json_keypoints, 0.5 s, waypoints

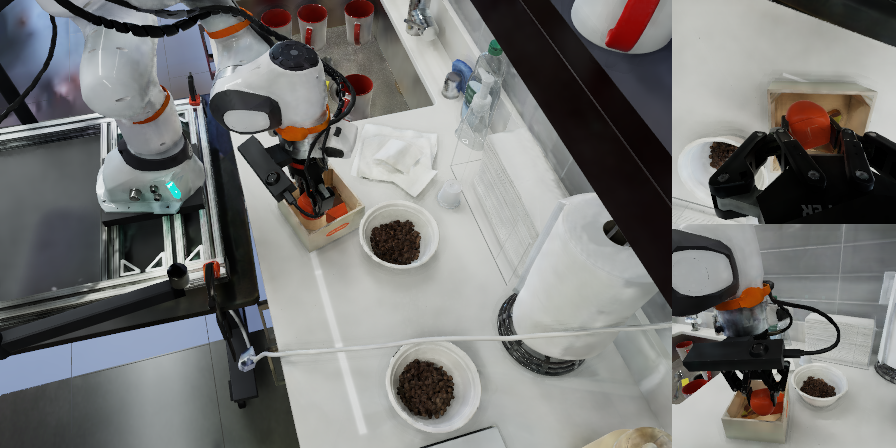R 273 -186 81, 2 -7 -100, -33 94 -8, 48. Camera 181 -791 942, 12 53 -84, 97 -22 0
{"arm": {"points": [271.1, -176.8, 200.2, 284.4, -217.6, 83.1, 262.2, -153.9, 77.9]}}

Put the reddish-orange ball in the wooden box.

{"arm": {"points": [268.2, -178.3, 155.4, 273.9, -199.3, 36.6, 265.0, -173.2, 34.8]}}
